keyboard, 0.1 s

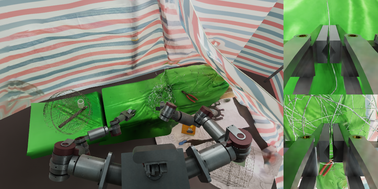R 154 1215 544, 8 79 61, -8 -60 80, 3. L -86 1400 561, 38 75 55, 82 1 -57, 2. Camera 1418, -1 89 47, 100 1 0

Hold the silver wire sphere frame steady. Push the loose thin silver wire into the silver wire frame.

R> x3 L> r2 x2
